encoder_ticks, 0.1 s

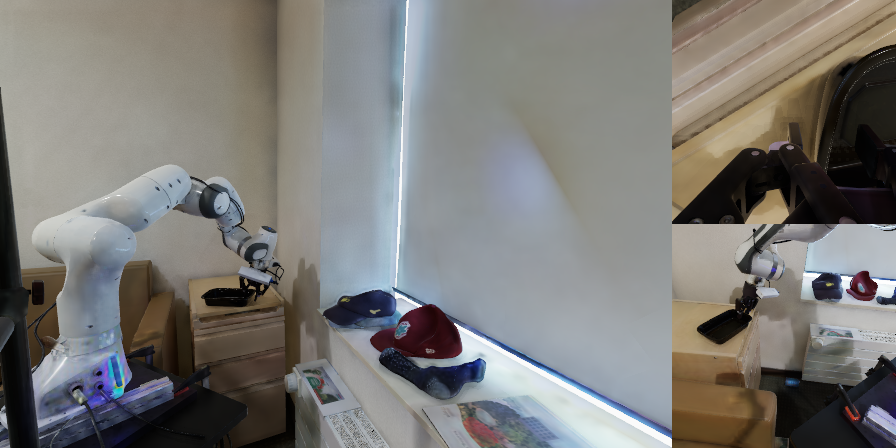R joints 3 61 11 -76 18 141 -32, 729 200 17, 4 36 -93, -40 86 31, 46. Camera -366 -812 543, 88 46 -13, 47 -88 1
2078,2740,2173,1179,2254,3651,1684,46

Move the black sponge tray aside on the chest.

2091,2760,2166,1200,2249,3669,1693,6
